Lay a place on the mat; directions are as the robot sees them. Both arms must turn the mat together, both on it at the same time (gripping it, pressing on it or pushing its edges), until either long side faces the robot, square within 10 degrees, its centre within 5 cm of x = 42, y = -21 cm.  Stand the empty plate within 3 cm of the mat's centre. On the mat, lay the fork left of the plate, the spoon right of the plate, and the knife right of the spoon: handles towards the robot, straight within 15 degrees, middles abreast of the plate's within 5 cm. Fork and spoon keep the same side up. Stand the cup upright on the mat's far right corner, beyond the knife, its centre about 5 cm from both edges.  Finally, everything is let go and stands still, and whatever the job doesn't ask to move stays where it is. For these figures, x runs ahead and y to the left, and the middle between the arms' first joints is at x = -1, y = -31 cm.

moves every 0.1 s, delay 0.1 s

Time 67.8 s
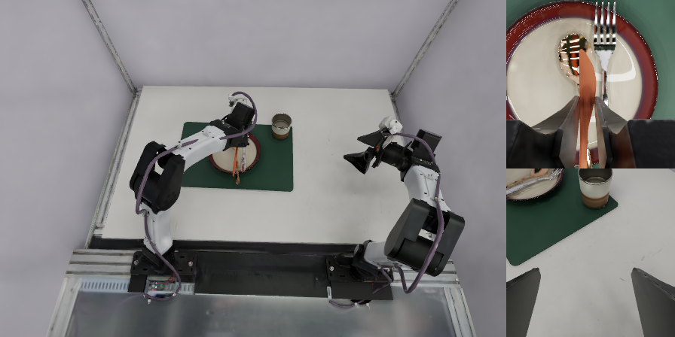C561 R577693379424520561563502578086 L486721403503575567600499496012

L499506498
L499503499
L500501499
L499501499
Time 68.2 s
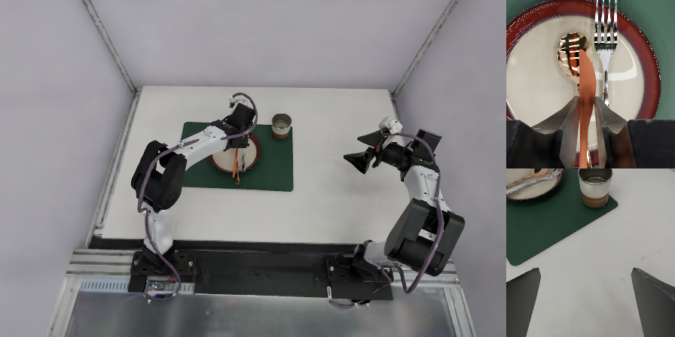C561 R577693379424520561563502578086 L486722403503575566600500496012

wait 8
L515501499
L530501498501500500490
L539500499
L547496499503499500490
L546492501504498500490
L540490503505496501490
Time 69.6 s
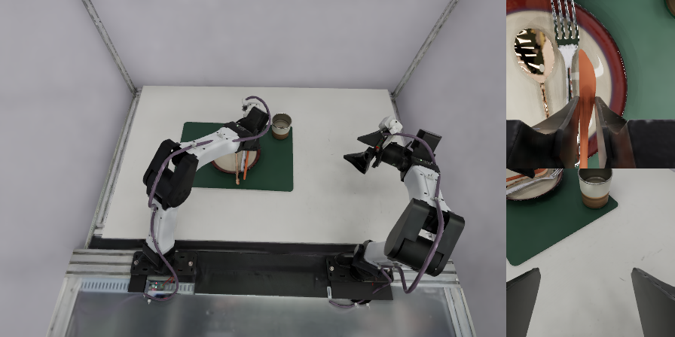C561 R577693379424520561563502578086 L500725401505575566600499493012

L539492503504495501490
L539494501504495502490
L537494500503495502490
L538496499504495502490
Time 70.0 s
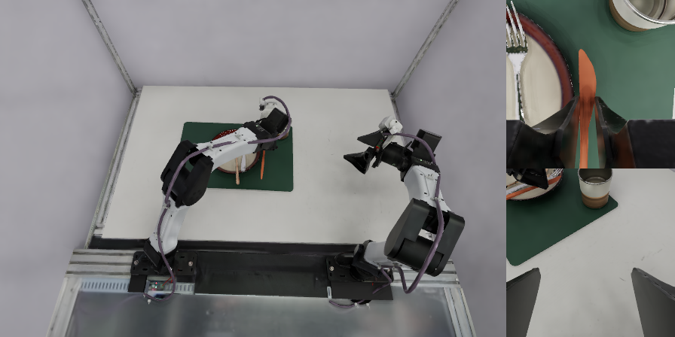C561 R577693379424520561563502578086 L514724402506573568600498493012

L538496499504495502490
L533496500504495502490
L523509502503496503490
L512522503502496503490
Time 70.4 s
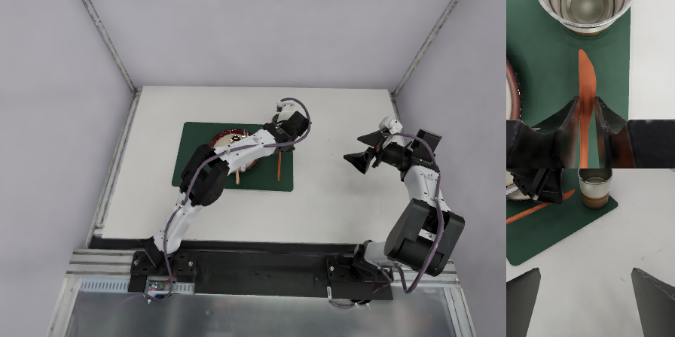C561 R577693379424520561563502578086 L527725402506571570600498494012

L501528506501496503490
L499528510502496502490
L500519510503497501490
L500513509504497500490
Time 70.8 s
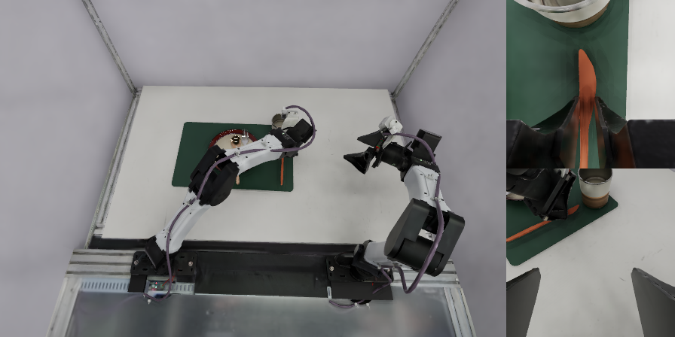C561 R577693379424520561563502578086 L528735402503573568600501494012

L499508507504497500490
L498508505504497500490
L496507505503497501490
L496506504503497501490
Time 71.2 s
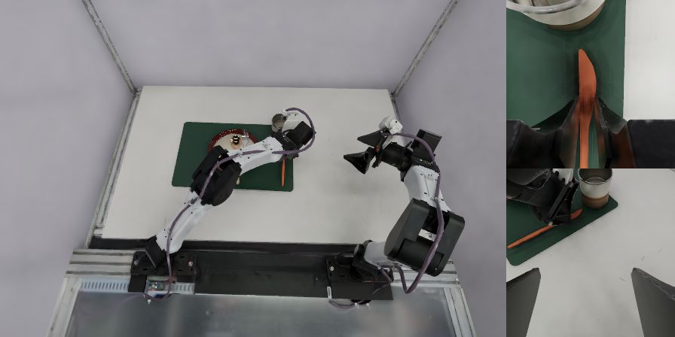C561 R577693379424520561563502578086 L529738402504572569600500494012

L496503504502497501514
L496502503502497501508
L495501503502497502514
L496501503502497502505
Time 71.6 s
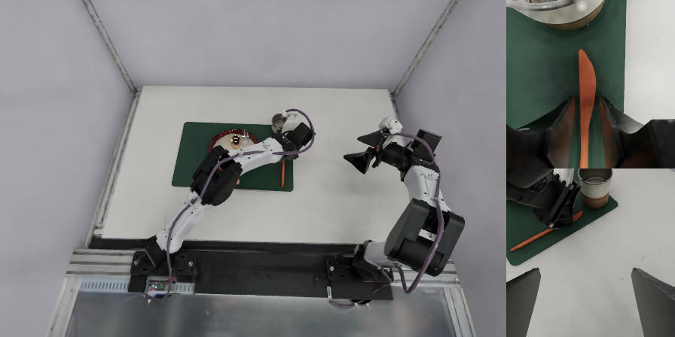C561 R577693379424520561563502578086 L529738402504572570600499495021

L496498503502498502506
L497494502
L498481502
L499470501
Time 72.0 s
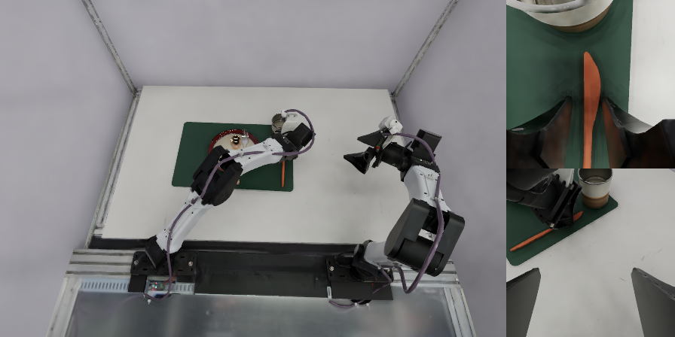C561 R577693379424520561563502578086 L528738403502571571600501496027

L495454501
L491439501501499499500
L476445498500498499500
L462450497500496498500
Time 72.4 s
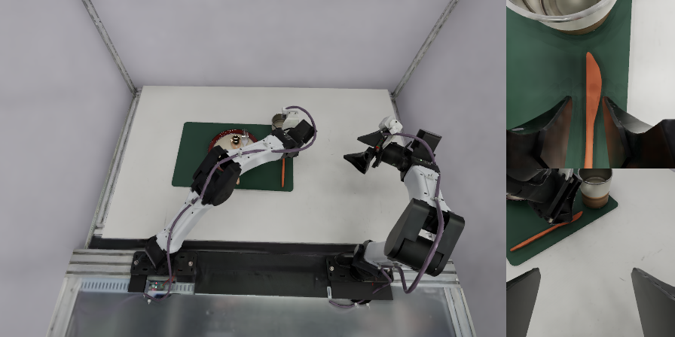C561 R577693379424520561563502578086 L527734402500572569600503497027

L456455497501496497500
L452462498500496497500
L456469499501496496500
L461475498501498495500
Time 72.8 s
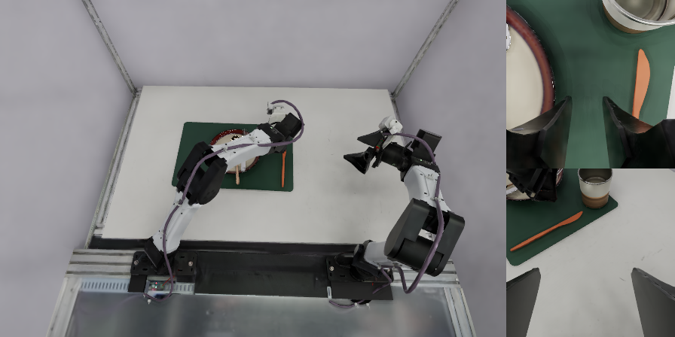C561 R577693379424520561563502578086 L511728402493573568600505504027

L461477496500499495500
L463475497501499494500
L466473499502500494500
L478473500502501494500
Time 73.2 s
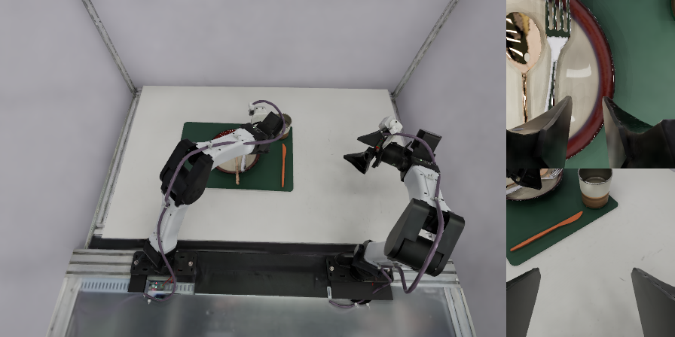C561 R577693379424520561563502578086 L496728400489575565599505510027

L483475500502502495500
L487477500502503495500
L485480498501503496500
L486479498501503496500
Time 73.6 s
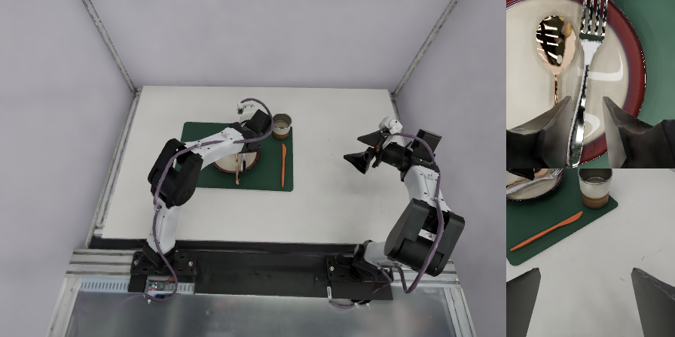C561 R577693379424520561563502578086 L490727400489576564599504512027

L489477500502503496500
L493478499502503496500
L495479499502504496500
L494480499502503497500
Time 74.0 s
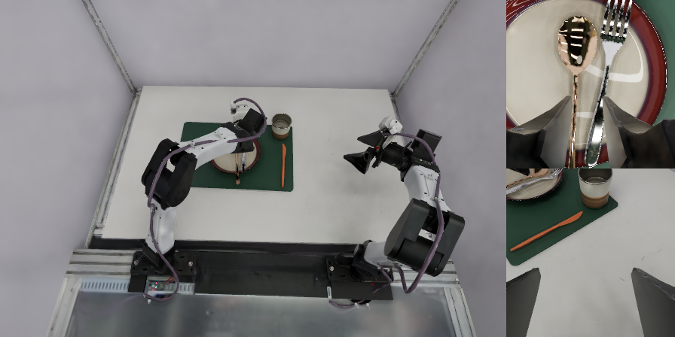C561 R577693379424520561563502578086 L486727400489576564599504513027

L493480499502503497500
L494480499502503497500
L497479499503504496500
L500479500503504496500
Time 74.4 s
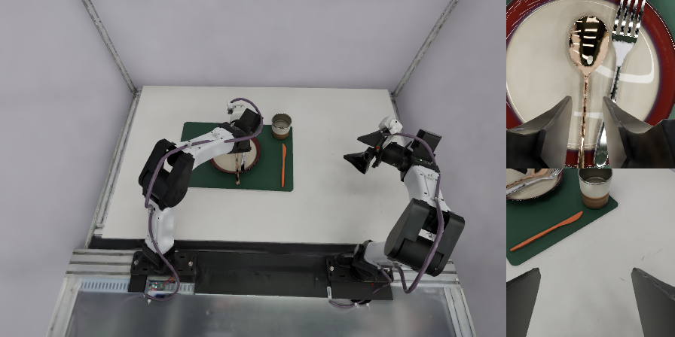C561 R577693379424520561563502578086 L483727400488576563599504514027

L503479500503504496500
L504479501502504497500
L503480501502504497500
L503480501502504497500
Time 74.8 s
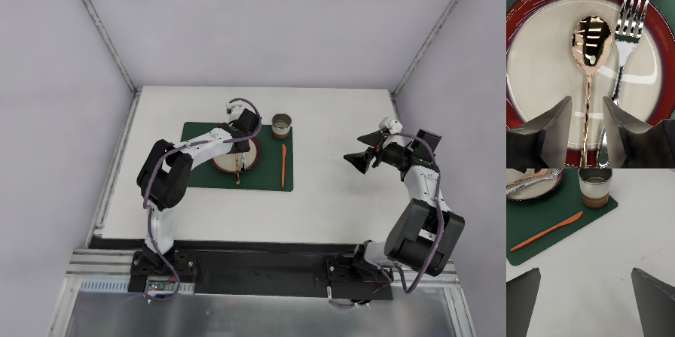C561 R577693379424520561563502578086 L483727400489576564599503514027

L503481501502503497500
L502485501502502498500
L501493500
hold
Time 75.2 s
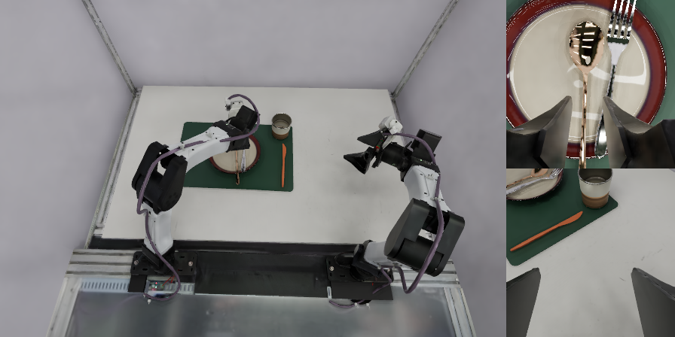C561 R577693379424520561563502578086 L484721400493575566599500511027

L500503500
L500503500
L500503500
L500502500
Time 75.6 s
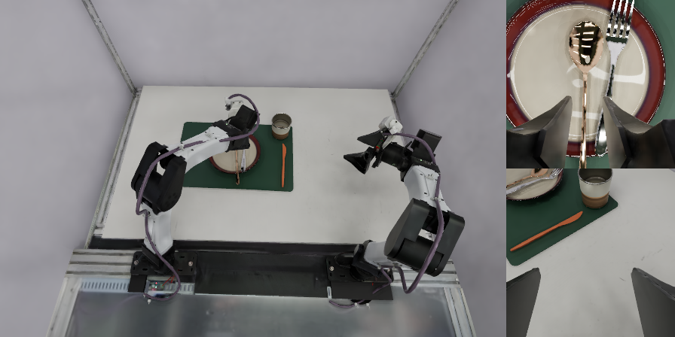C561 R577693379424520561563502578086 L484721400493575566599500511027

L500502501
L500502501
L500502501
L500502501
L500503500
L500503500
L500503500
L500503500
L499513495500501500500
L499522490500503500500
L498531487499504500500
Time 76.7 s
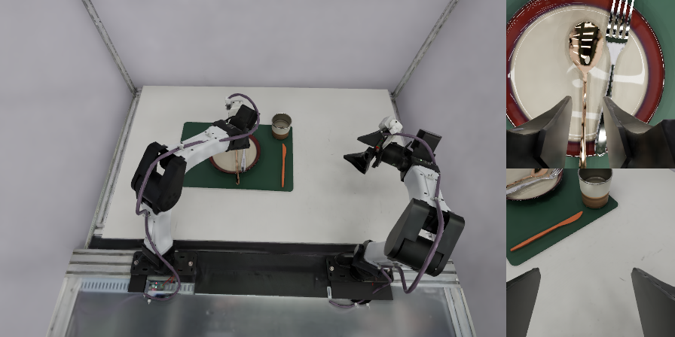C561 R577693379424520561563502578086 L484722400493575566599500510027

L498534486499505500500
L502525493501504499500
L505519498503503498500
L505516500502503498500
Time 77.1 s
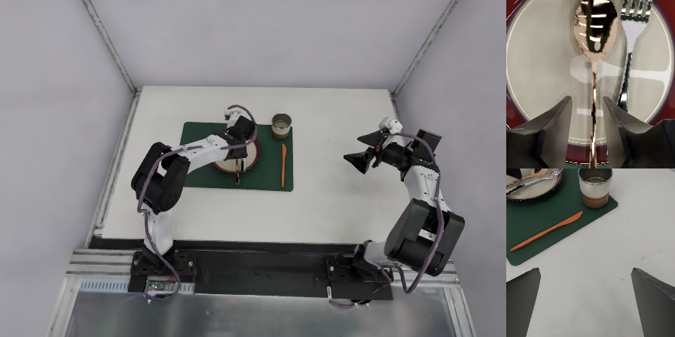C561 R577693379424520561563502578086 L482731396493576565600501509027

L503517500
L502517498
L501516496
L501514495
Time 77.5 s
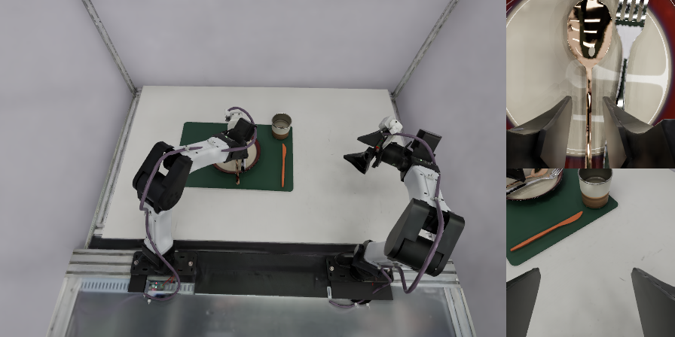C561 R577693379424520561563502578086 L483733397495575566600500508027

L500513495
L500512495499502501483
L500511495499502501483
L500511494499502501477
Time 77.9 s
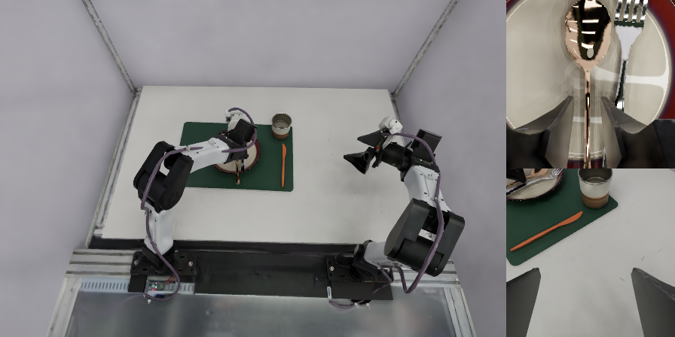C561 R577693379424520562563502578086 L483733398495574567600499508011

L499510494499501501489
L498510494498501501495
L498510493
L497509492497501502500
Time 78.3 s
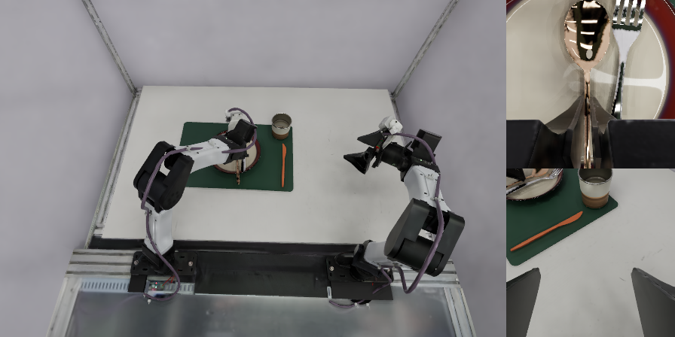C561 R577693379424520561563502578086 L483733398496573568600498508004

L497509492497501502500
L497504491496501502498
L497498491496501502498
L496487490495501502498
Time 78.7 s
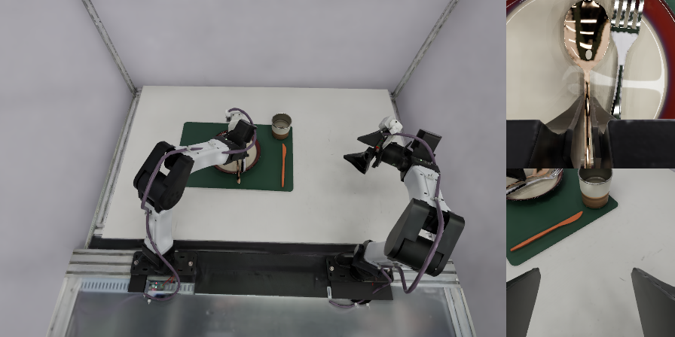C561 R577693379424520562563502578086 L483733399496573569600498508004

L496476490495501502498
L497465491496501502498
L498456493
L501457498
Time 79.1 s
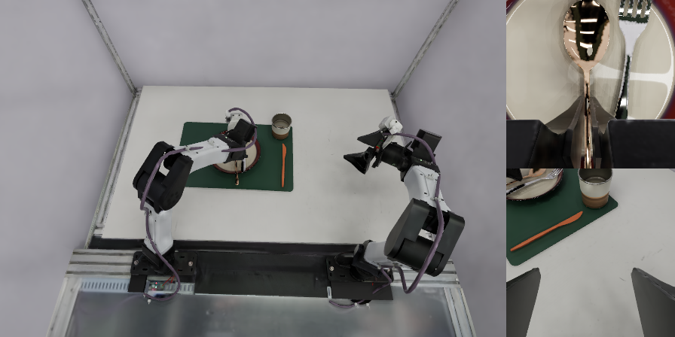C561 R577693379424520562563502578086 L481733396493577563600503507004

L504459503503500497498
L506464505505500496498
L506468506505500496498
L507469507506500496498
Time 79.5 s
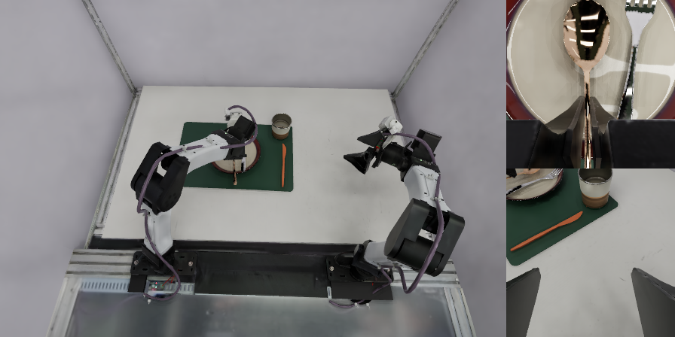C561 R577693379424520562563502578086 L480731394492579561600505507004

L507468508506500495498
L507470508506500495498
L506477506505500496498
L504490503503500498498
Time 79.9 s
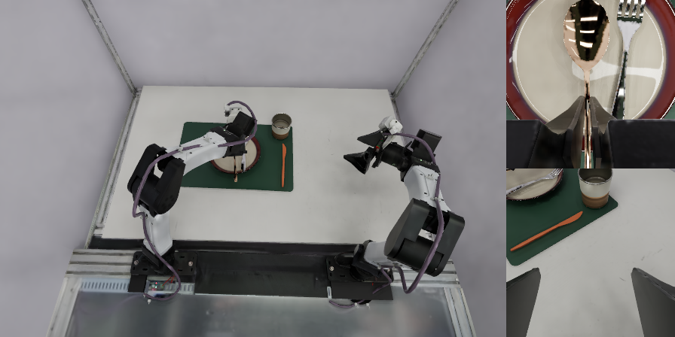C561 R577693379424520562563502578086 L482722397495575566600500507004

L501503499
L500508498
L499508498
L498508499
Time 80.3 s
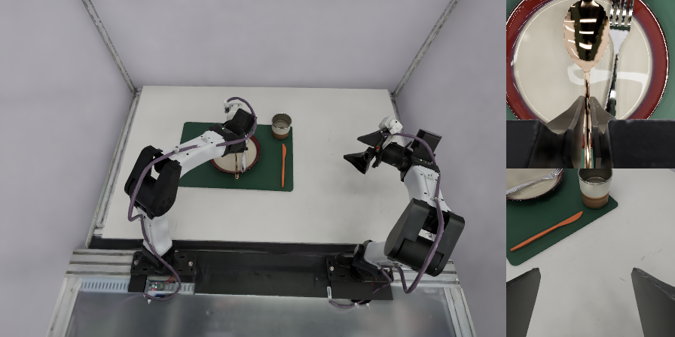C561 R577693379424520562563502578086 L483721397496575567600499507004

L498508499
L498508499
L498508499
L499507499
L499507499
L499505500
L499505500
L500503500
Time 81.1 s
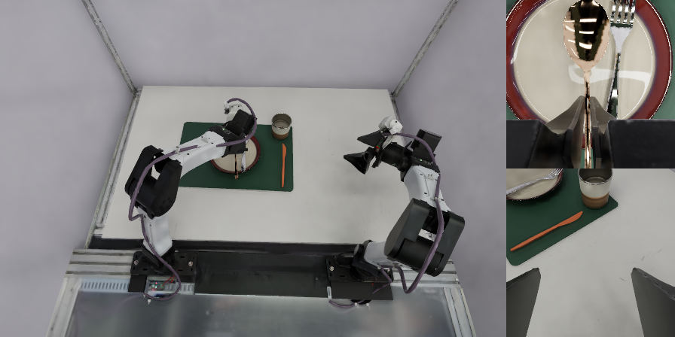C561 R577693379424520562563502578086 L482722396495575566600500507004

hold
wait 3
L515499501501501500498
L530499502502502500498
L539498503503502500498
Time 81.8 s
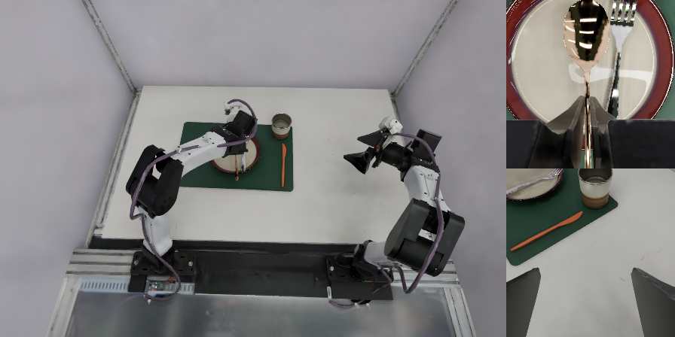C561 R577693379424520562563502578086 L485724396496576565600501505004

L546493506504502499498
L544489507505500499498
L538488508505499499498
L538492507504499500498
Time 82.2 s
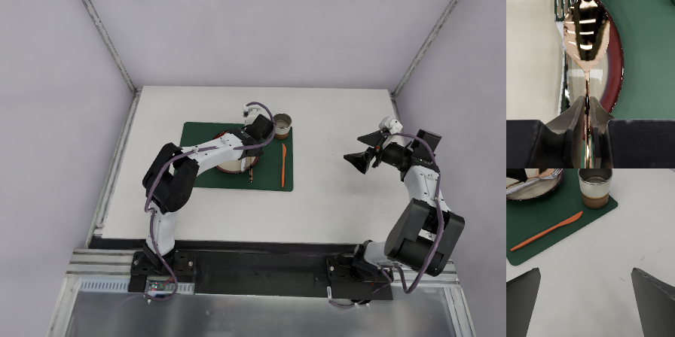C561 R577693379424520562563502578086 L501724397500573568600500500004

L538495505504499501498
L533495505503499501498
L523508506503498501498
L513520507
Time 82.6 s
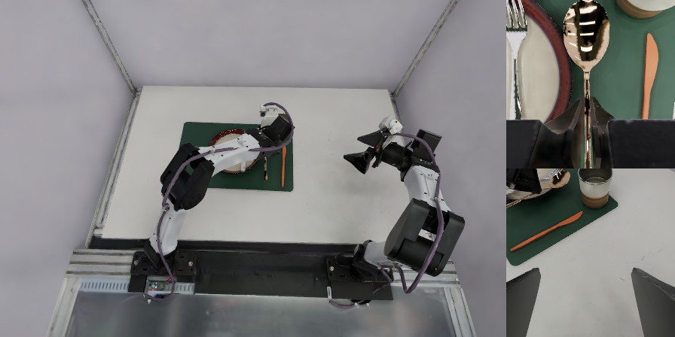C561 R577693379424520562563502578086 L513726397502571570600500497004

L503525511502497501498
L502525514502497500498
L501517512503498498498
L500511510503498498498
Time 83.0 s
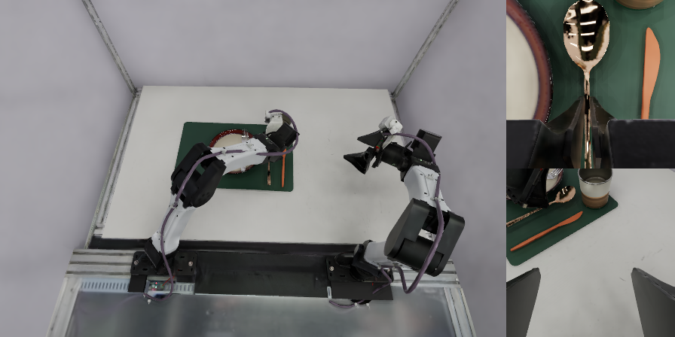C561 R577693379424520562563502578086 L514735398500572569600502498004

L499507507503498498498
L499506506
L497506505
L496505504
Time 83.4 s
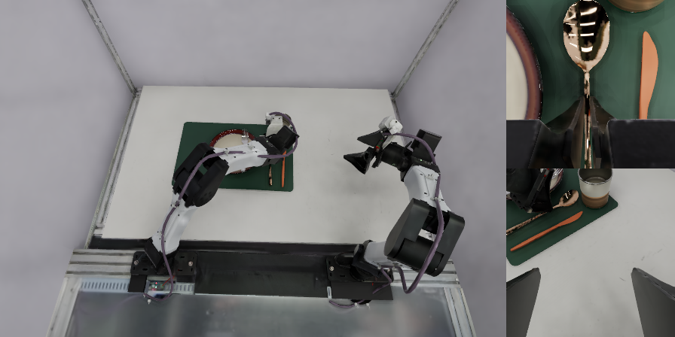C561 R577693379424520562563502578086 L515737399502571571600500498004

L495505503500498501514
L495505502500498501509
L494505501499498502514
L494503502500498501505
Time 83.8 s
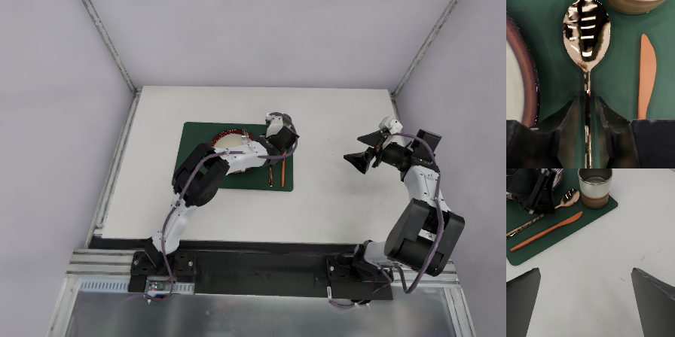C561 R577693379424520562563502578086 L516738399502570571600500498014

L494498502500498501506
L495495502
L496483501
L496472501
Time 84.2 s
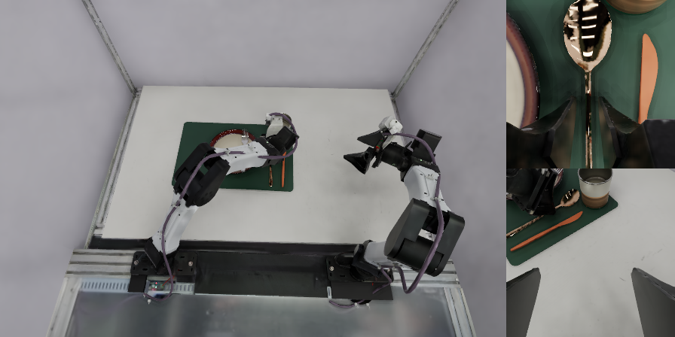C561 R577693379424520562563502578086 L515738399501570571600500498019

L492455502
L489438504
L475441504500500498500
L463447504500501497500
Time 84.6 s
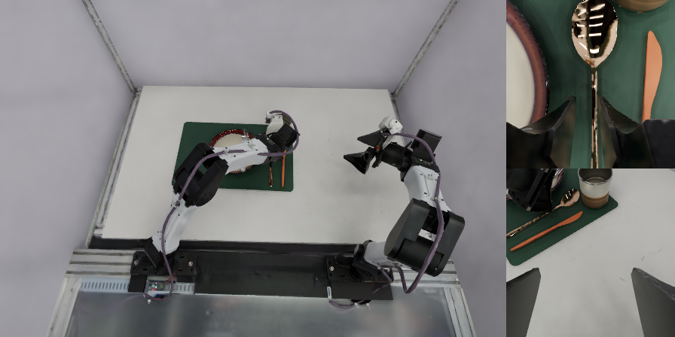C561 R577693379424520562563502578086 L513733399498572569600503499019

L458457504499502497500
L468472500498503498500
L478482498498505499507
L485486496498506498507
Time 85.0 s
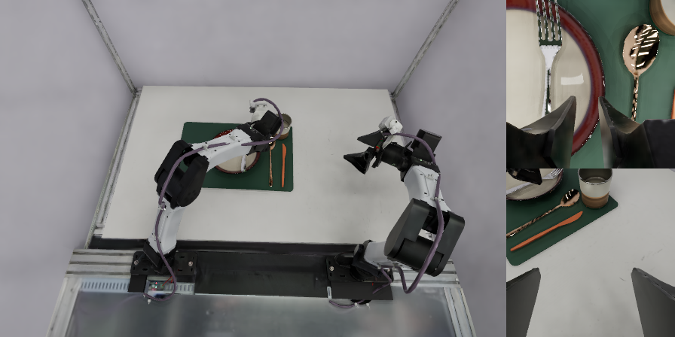C561 R577693379424520562563502578086 L500725402496573568600502503021

L486485494498506498505
L488479498500505496500
L489474503502504495500
L491475503502504496500
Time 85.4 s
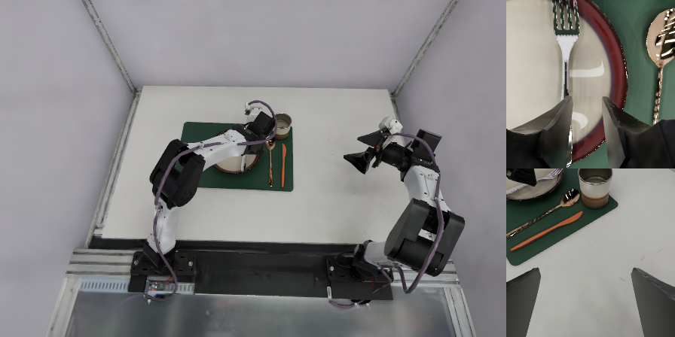C561 R577693379424520562563502578086 L495727400497576565600504500026

L493477502502504496500
L494479500502504496500
L494480500501504496500
L494479500502504496500
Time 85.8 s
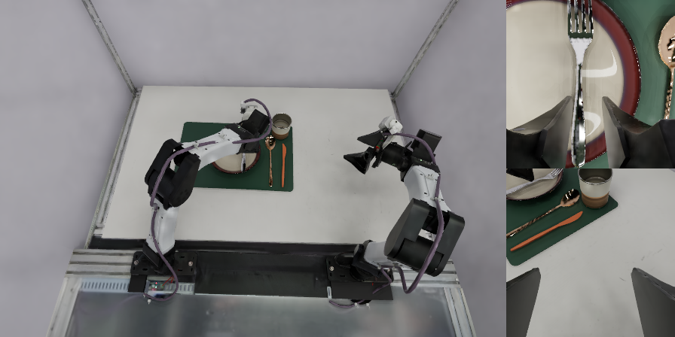C561 R577693379424520562563502578086 L492727400498577564600504499026

L498477502502504496500
L500478501503504496500
L502478501503504496500
L503478501503503496500
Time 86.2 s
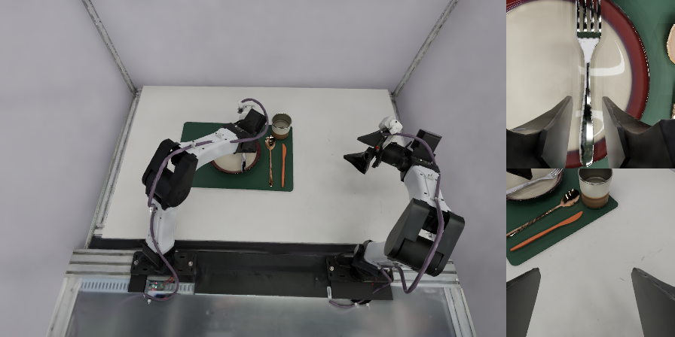C561 R577693379424520562563502578086 L491727400498577564600503499026

L502478501503503496500
L502478501503503496500
L502480501503503497500
L501486501502502498500
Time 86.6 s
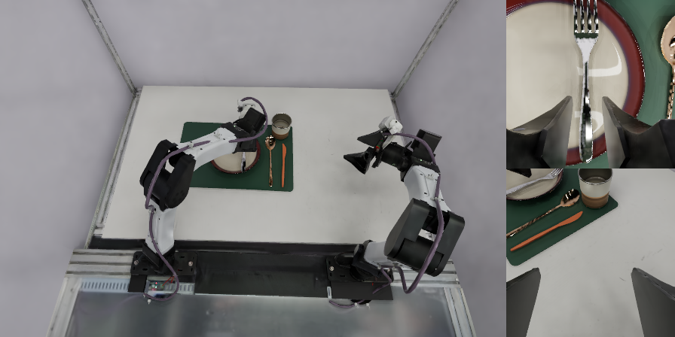C561 R577693379424520562563502578086 L491723400502575566600501497026

L501497500
L500505499
L500506499
L499506500
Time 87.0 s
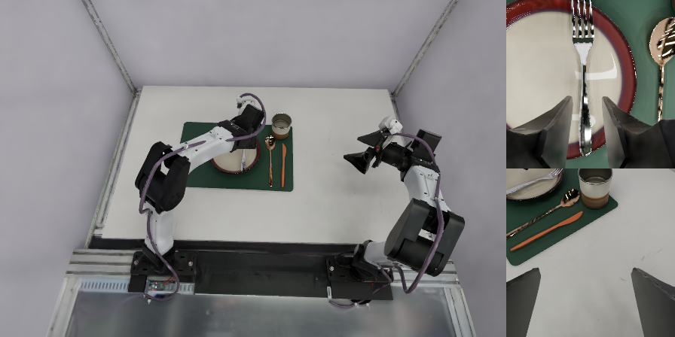C561 R577693379424520562563502578086 L492720401504575567600499495026

L499506500
L499506500
L500506499
L500506499
L500505499
L500506499
L499515497
L498524494
L497530492
L499530494
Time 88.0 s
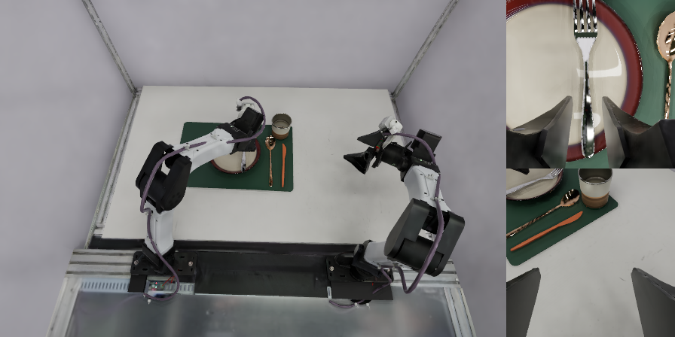C561 R577693379424520562563502578086 L490726398502576564600501495026

L502523500
L505517504503499498500
L505511506503499498500
L505508506503499498500
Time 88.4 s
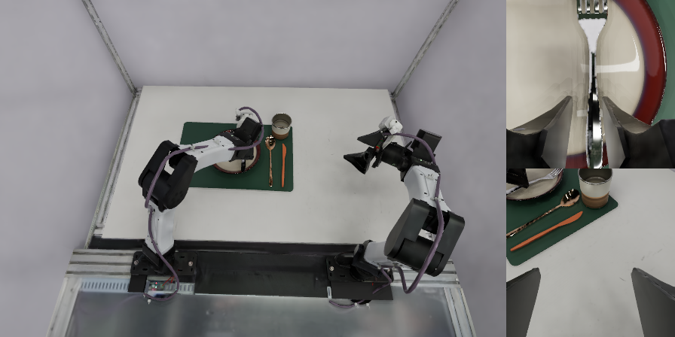C561 R577693379424520562563502578086 L489734397502577564600502495026

L503505504503499498500
L503504503
L502503502502499499495
L502502503502499499495
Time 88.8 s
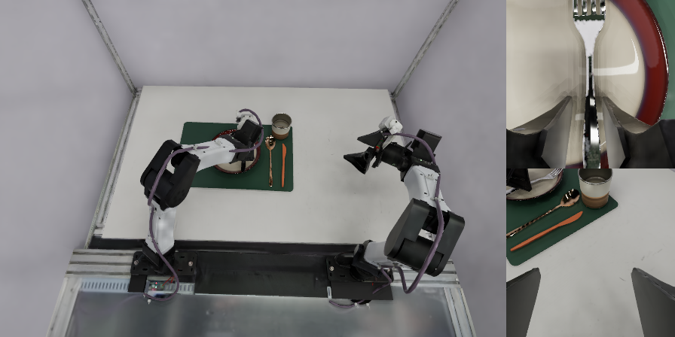C561 R577693379424520562563502578086 L490736398503576565600501495025

L501502502501499499490
L501502501501499500493
L501502500500499500481
L501502500500499500485
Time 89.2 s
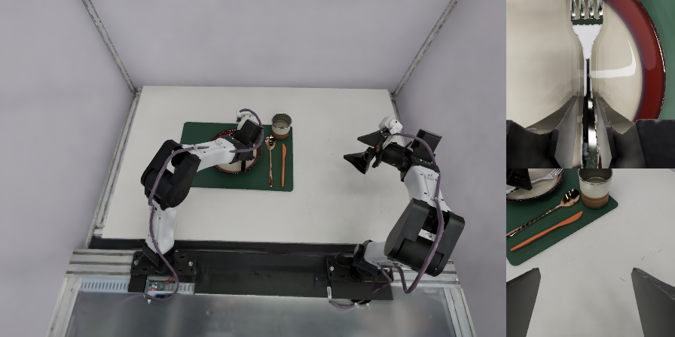C561 R577693379424520562563502578086 L490736398503575566600500495010

L500501500500499500491
L500501500500499500492
L500501500500499500492
hold
L499495500
L499490500
L499478500
L499467500
L500458500
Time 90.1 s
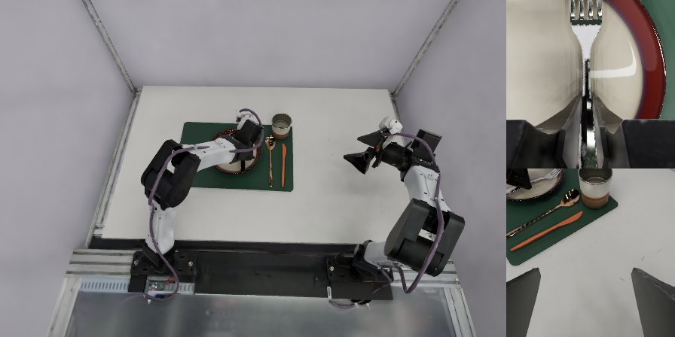C561 R577693379424520562563502578086 L490735398502577564600501496010

L501449502
L502453503503500498492
L502458503504500497492
L501464503505500497492
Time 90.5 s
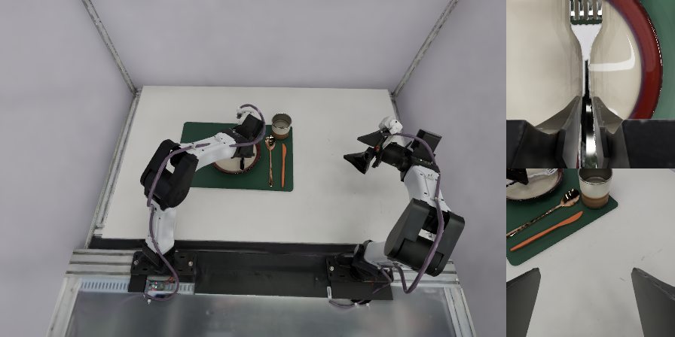C561 R577693379424520562563502578086 L489731398500578562600503496010

L502468503505500496492
L503468504506500496492
L503467505506500496492
L503469505506500496492
